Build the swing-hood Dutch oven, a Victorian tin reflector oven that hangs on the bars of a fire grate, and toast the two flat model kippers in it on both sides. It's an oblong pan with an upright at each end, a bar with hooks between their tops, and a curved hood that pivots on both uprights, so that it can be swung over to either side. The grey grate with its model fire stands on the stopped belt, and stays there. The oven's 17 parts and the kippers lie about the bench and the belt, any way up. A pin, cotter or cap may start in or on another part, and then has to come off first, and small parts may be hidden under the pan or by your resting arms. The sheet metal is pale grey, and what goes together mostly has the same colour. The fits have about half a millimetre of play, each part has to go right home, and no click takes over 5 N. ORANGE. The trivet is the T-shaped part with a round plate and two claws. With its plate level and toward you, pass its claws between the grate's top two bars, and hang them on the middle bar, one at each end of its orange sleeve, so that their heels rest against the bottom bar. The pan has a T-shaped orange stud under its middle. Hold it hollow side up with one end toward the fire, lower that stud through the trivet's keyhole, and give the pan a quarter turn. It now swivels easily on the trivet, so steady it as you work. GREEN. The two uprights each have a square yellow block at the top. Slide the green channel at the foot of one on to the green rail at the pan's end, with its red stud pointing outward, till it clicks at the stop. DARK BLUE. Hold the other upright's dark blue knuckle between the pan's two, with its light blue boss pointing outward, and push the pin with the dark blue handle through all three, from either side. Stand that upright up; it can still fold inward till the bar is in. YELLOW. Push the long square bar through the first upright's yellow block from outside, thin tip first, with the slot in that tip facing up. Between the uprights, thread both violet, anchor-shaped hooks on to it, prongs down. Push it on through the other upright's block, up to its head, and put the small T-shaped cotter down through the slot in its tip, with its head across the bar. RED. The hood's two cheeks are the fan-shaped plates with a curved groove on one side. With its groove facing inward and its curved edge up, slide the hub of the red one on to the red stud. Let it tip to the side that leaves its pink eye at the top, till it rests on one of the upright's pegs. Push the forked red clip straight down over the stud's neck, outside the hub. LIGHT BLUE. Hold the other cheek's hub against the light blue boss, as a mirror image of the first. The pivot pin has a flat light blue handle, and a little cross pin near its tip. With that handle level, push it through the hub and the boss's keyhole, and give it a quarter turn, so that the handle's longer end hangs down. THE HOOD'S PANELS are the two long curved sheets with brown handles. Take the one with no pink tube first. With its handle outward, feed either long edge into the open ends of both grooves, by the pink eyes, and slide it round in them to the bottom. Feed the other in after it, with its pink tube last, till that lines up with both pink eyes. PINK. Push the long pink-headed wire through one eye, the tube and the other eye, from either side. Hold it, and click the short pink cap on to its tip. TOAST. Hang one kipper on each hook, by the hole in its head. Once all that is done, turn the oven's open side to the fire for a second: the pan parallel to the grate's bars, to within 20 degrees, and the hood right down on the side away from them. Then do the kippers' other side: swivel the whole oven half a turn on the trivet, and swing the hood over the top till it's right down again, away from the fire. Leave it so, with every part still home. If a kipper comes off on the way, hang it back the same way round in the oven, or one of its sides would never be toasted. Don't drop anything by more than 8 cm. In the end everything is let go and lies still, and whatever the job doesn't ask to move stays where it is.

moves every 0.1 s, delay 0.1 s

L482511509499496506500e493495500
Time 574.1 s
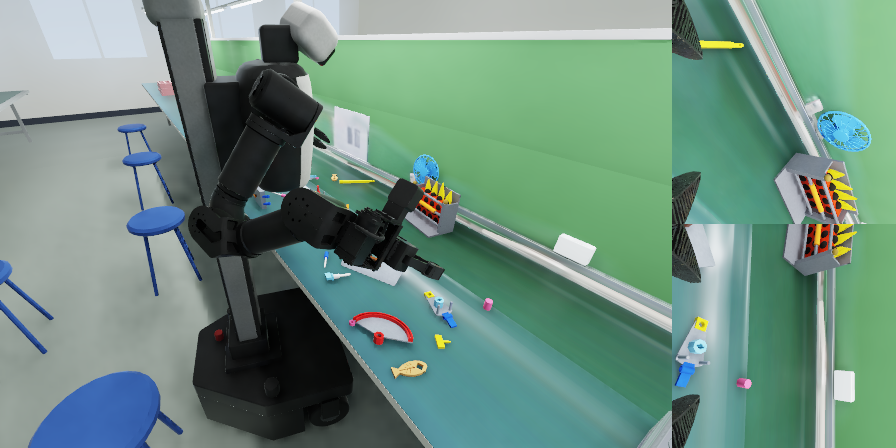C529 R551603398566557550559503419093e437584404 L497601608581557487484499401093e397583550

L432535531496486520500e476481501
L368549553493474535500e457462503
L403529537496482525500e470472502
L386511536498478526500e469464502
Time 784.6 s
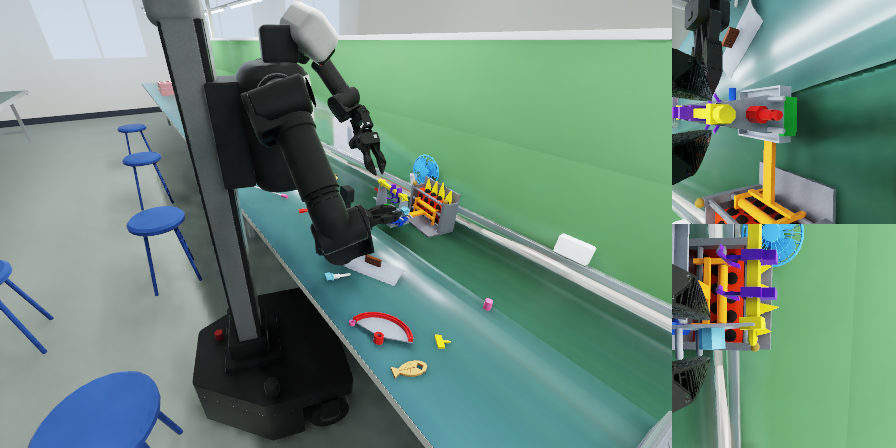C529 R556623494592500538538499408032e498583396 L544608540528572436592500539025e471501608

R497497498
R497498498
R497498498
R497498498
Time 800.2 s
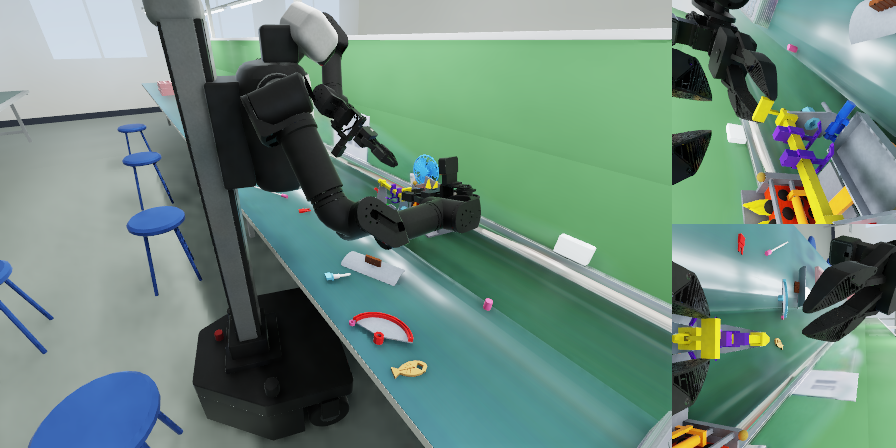C529 R561607498462526589592500539035e510579402 L553588508569555452546518587025e487490593

R500504500
R500504500
R500503500
R500504501e504497498
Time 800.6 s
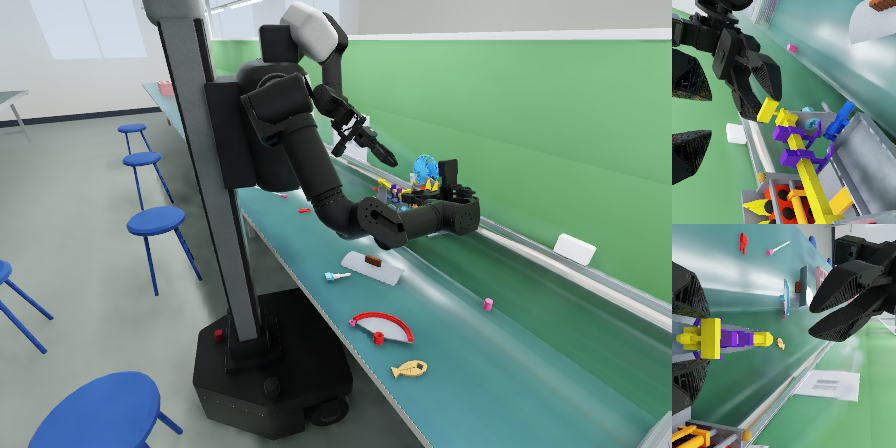C529 R561609498462526589592500539035e510580402 L553588508569555452546518587025e487490593

R500504501e504496498
R500505499
R500503500
R501503500
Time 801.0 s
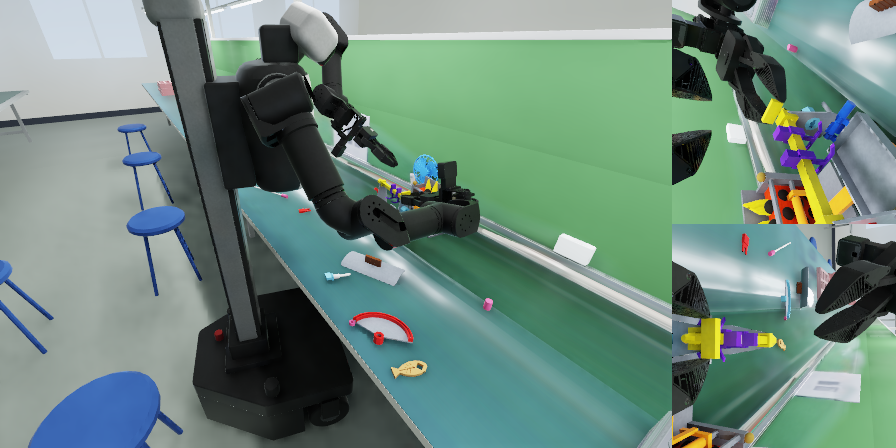C529 R561610498462526589592500540035e511579402 L553588508569555452546518587025e487490593

R501504500
R500504500
R500503500
R500502500
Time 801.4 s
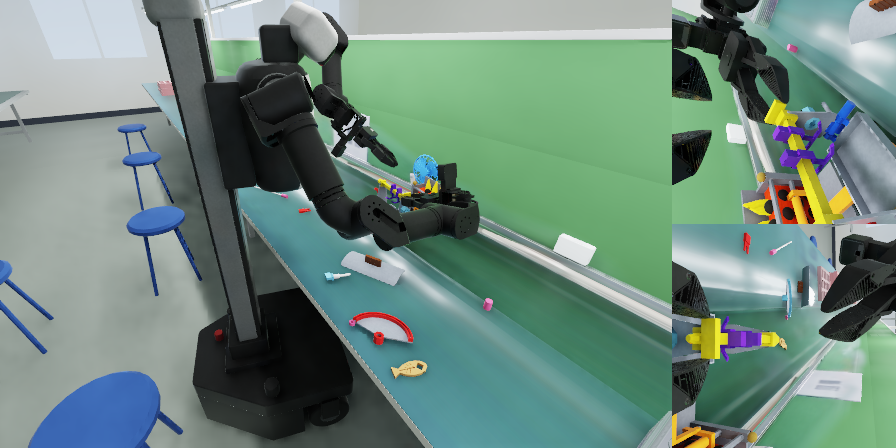C529 R561612498462526589592500539035e511579402 L553588508569555452546518587025e487490593

hold
hold
hold
R500500500500500500514
